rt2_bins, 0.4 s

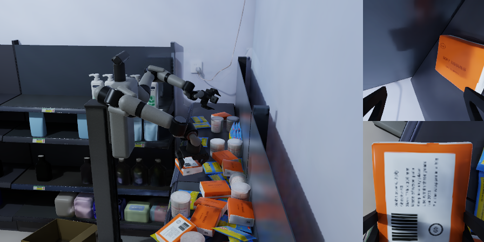R 383 -417 93, -14 24 -96, 90 43 -2, 82. L 489 409 130, 71 49 -51, -39 -33 -86, 90. Camera 473 -1756 788, -9 94 -34, 100 9 0

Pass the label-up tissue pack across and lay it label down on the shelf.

0 128 128 128 128 127 128 138 128 128 128 128 128 128 6
